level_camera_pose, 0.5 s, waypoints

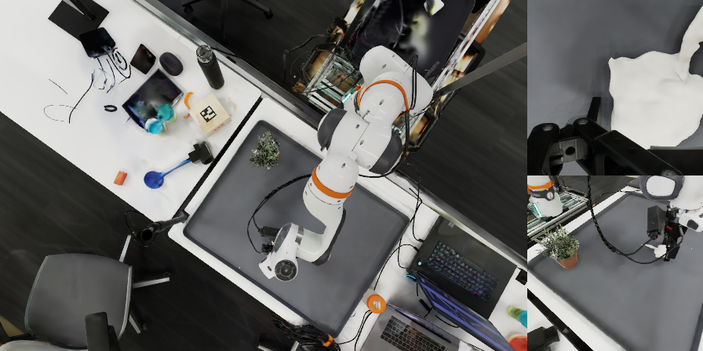R 72 1167 -248, 0 100 0, 99 0 -15, 88. Camera 1169, 0 100 6, 100 0 0
R518792188500600500599500485088

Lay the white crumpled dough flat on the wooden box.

R518790188500600500599500486055
